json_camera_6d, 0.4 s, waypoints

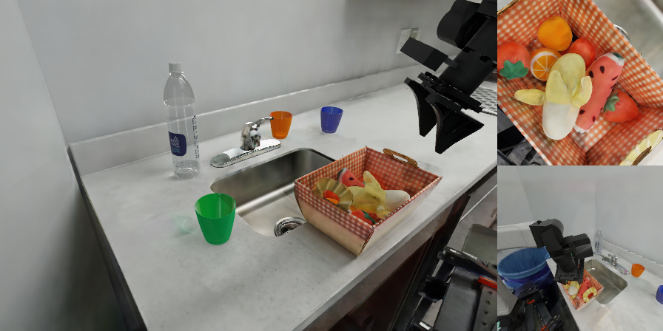R 348 -50 540, -42 74 53, 6 -56 83, 63. Camera 418, 1 -86 -50
{"arm": {"position": [0.348, -0.050, 0.540], "rotation": [-0.906, -0.381, -0.184, 0.065, -0.555, 0.829], "gripper": 0.063}}

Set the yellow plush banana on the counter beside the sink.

{"arm": {"position": [0.241, 0.007, 0.583], "rotation": [-0.945, -0.320, 0.061, 0.175, -0.341, 0.924], "gripper": 0.063}}
